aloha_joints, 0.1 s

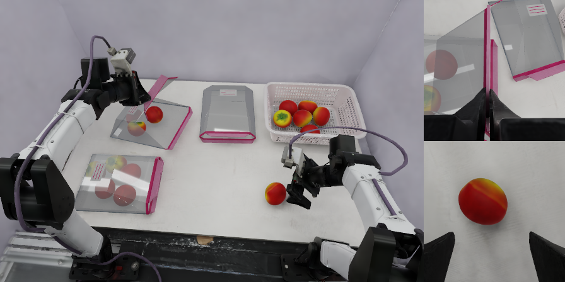R joints -10 67 42 -54 -41 -76, 214 -253 97, 26 62 -74, 93 -36 3, 87. L joints -3 95 84 -21 24 -6, 465 202 242, 74 -45 -50, -34 -89 31, 3. Camera -129 -27 838, 57 3 -82, 1 -100 -3
[-0.057, 1.658, 1.461, -0.369, 0.414, -0.109, 0.04, -0.173, 1.164, 0.741, -0.944, -0.719, -1.319, 0.95]

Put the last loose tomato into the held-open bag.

[-0.057, 1.658, 1.461, -0.369, 0.414, -0.109, 0.00, -0.181, 1.151, 0.741, -0.998, -0.763, -1.336, 0.96]
